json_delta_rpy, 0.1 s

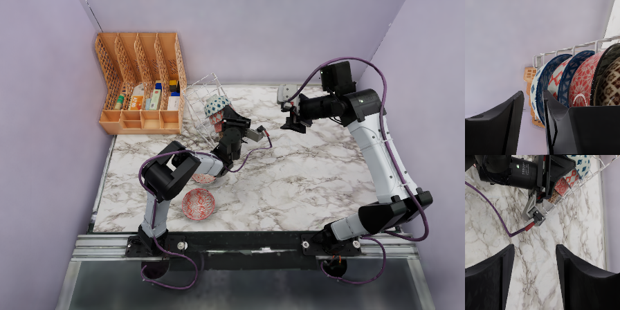R 310 -117 337, 29 76 -58, 93 -6 37, 49. L 456 48 196, 99 -14 2, 3 3 -100, 25. Camera -168 42 961, 49 -1 -87, -1 -100 0

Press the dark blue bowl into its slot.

{"right": {"position": {"x": -9.8, "y": 9.6, "z": -1.2}, "rotation": {"roll": 0.5, "pitch": 1.6, "yaw": -2.0}}, "left": {"position": {"x": -6.9, "y": -4.1, "z": 9.8}, "rotation": {"roll": -1.1, "pitch": 1.3, "yaw": -0.6}}}
